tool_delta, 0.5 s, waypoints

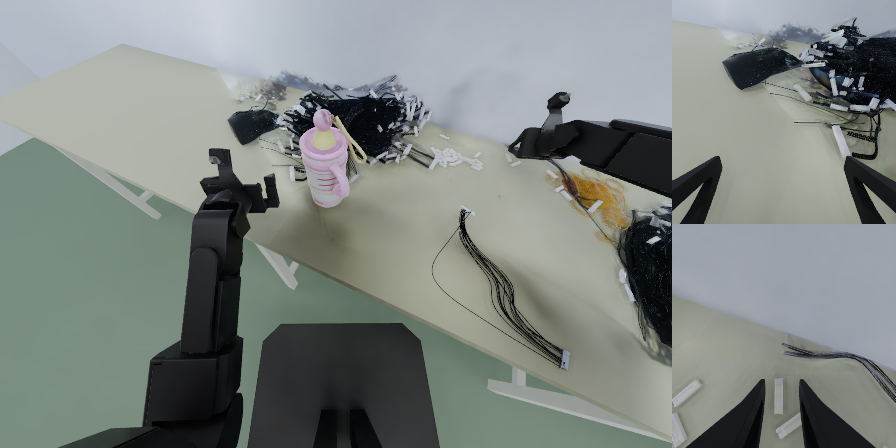R 501 402 475, 6 74 67, 100 1 -9, 27. L -196 375 339, 1 33 94, 100 -3 0, 99. Base. Camera 437, 0 86 50, 100 0 0

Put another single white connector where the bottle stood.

R499498502500500500501 L500500500500500500501 B500500500
